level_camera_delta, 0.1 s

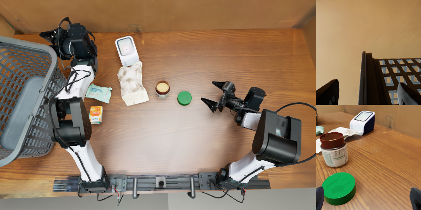R 225 808 325, -80 18 56, 58 2 82, 91. L -420 637 462, -96 2 26, 0 99 -10, 55. Camera 902, 0 95 31, 100 0 0

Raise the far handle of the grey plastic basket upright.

R500500500500500500501 L504472507510504500499
